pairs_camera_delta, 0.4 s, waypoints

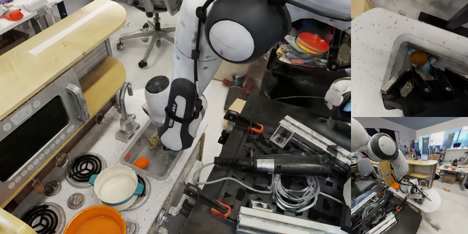R -15 102 1025, 10 56 82, -7 83 -56, 42. Camera 769, 0 -70 -71

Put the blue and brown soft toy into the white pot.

position x=-8 y=-75 z=-99 rotation rx=-3.7 ry=+4.5 rz=+13.2 grip=-40
